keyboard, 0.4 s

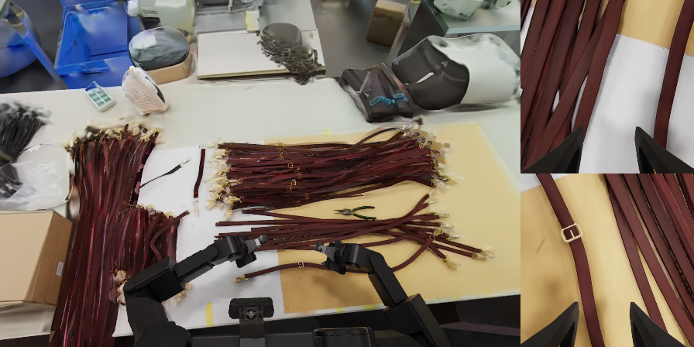R 221 1164 296, -39 90 20, 33 -7 94, 43. L -57 1180 318, 35 93 13, 36 0 -93, 43. Camera 1245, -2 87 49, 100 2 0

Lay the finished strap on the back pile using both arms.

R> d2 f6 s12 k3 q5 l2 L> d22 f2 s30 k1 e4 j1
